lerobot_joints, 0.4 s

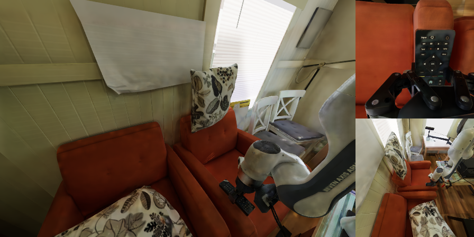R joints 38 23 0 -148 -1 171 41, 332 264 -56, -1 0 -100, 3 100 0, 55. Camera 256 663 548, 73 -45 -52, -50 -86 3
{"j1.pos": 37.6, "j2.pos": 23.1, "j3.pos": 0.3, "j4.pos": -148.3, "j5.pos": -1.1, "j6.pos": 170.9, "j7.pos": 41.3, "grip.pos": 63}

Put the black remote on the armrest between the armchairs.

{"j1.pos": 40.1, "j2.pos": 31.2, "j3.pos": -1.4, "j4.pos": -142.6, "j5.pos": -1.4, "j6.pos": 173.8, "j7.pos": 43.1, "grip.pos": 18}
